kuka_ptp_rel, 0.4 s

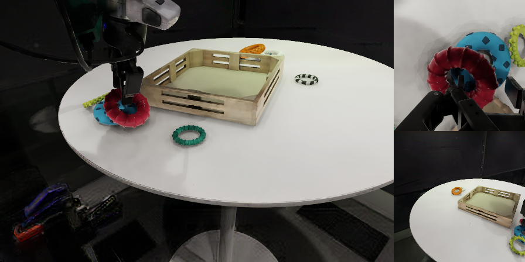R joints 9 -5 9 -151 31 145 5, 389 175 61, -8 32 -95, 21 93 29, 52. Camera 171 -331 291, 54 65 -54, 76 -65 -4

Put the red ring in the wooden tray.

PTP_REL {A1 -0.20, A2 -0.05, A3 0.18, A4 0.04, A5 -0.03, A6 -0.07, A7 0.02}
